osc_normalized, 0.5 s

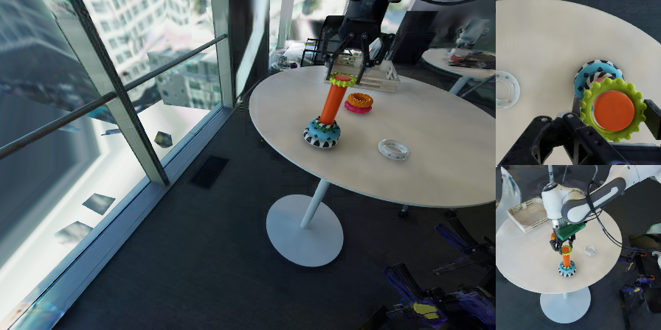R 641 1 189, -13 17 -98, 79 61 -1, 66. Camera 356 454 378, 59 -37 -72, -52 -85 1

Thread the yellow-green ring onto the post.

[0.002, 0.002, -0.075, 0.000, 0.000, 0.000, 0.41]
